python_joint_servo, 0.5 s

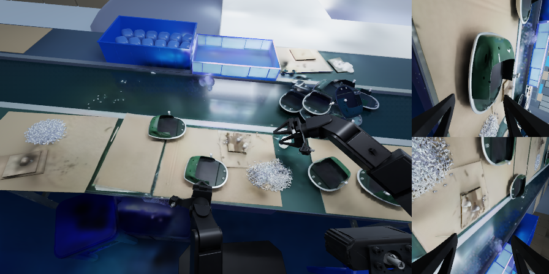R joints -52 41 54 -86 57 36 -52, 506 -142 175, 17 76 -63, 20 60 77, 64. L joints -12 2 -5 131 68 66 -17, 329 183 80, 78 -4 -63, 61 -15 77, 61. Camera 91 206 775, 57 -6 -82, -5 -100 5
right.servo_j([-0.905, 0.707, 0.939, -1.507, 0.988, 0.637, -0.906])
right.gripper.move(0.064)
left.servo_j([-0.214, 0.038, -0.086, 2.278, 1.190, 1.155, -0.294])
left.gripper.move(0.061)

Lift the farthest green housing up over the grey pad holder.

right.servo_j([-1.051, 0.527, 1.051, -1.242, 1.080, 0.486, -1.103])
right.gripper.move(0.065)
left.servo_j([-0.007, -0.002, -0.092, 2.299, 1.130, 1.364, -0.294])
left.gripper.move(0.065)
